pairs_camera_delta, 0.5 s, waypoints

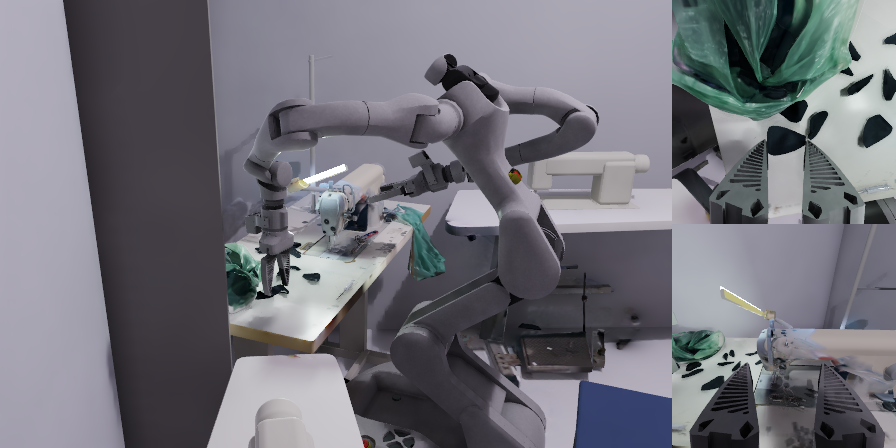R 138 -98 2110, -87 24 44, 35 -33 88, 119. L -170 176 1810, 0 94 35, 57 -28 77, 66. Camera 840, 0 -94 -34

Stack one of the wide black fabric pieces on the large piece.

R: grip=-1 | L: position x=+78 y=-41 z=+125 rotation rx=-0.1 ry=-7.0 rz=-2.2 grip=-2
